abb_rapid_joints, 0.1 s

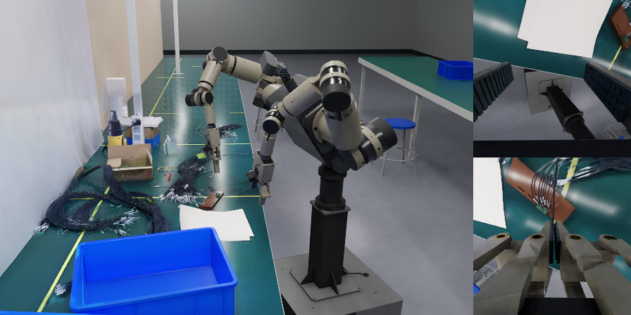R joints 54 86 124 76 -30 42 33, 499 -155 123, -5 23 -97, -1 -97 -23, 2. L joints -97 73 57 -122 -162 34 -37, 471 241 163, 0 -34 -94, 0 -94 34, 76. Base. Head -21 66. Camera 1040 1630 859, -31 -89 -34, -94 33 0
T_ROB_R: MoveAbsJ [53.7,86.0,124.4,76.2,-30.4,41.8,33.5], vmax, fine, tool0;
T_ROB_R: g_MoveTo 1.6;
T_ROB_L: MoveAbsJ [-96.6,72.6,56.7,-122.1,-161.8,34.5,-37.2], vmax, fine, tool0;
T_ROB_L: g_MoveTo 75.6;
Set_base [0.0,0.0,0.0];
Set_head [-20.6,65.9];

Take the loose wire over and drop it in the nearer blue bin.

T_ROB_R: MoveAbsJ [53.3,85.1,126.9,75.8,-32.1,43.8,27.5], vmax, fine, tool0;
T_ROB_R: g_MoveTo 0.0;
Set_head [-20.5,65.9];
